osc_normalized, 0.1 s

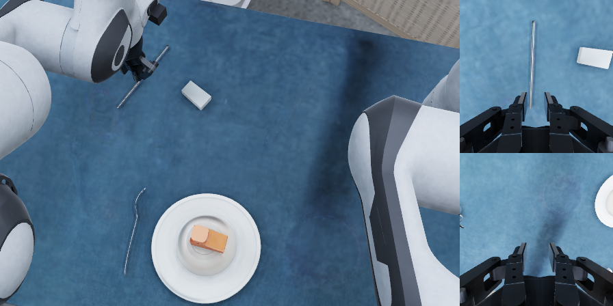R 532 -205 307, 0 0 -100, -36 93 0, 30. L 627 299 96, -1 1 -100, -26 -97 -1, 24. Camera 233 -22 1090, 28 9 -96, 30 -95 0

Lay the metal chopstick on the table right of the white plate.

[0.000, 0.000, 0.000, 0.000, 0.000, 0.000, 0.29, 0.015, 0.005, 0.004, -0.002, -0.003, -0.002, 0.44]
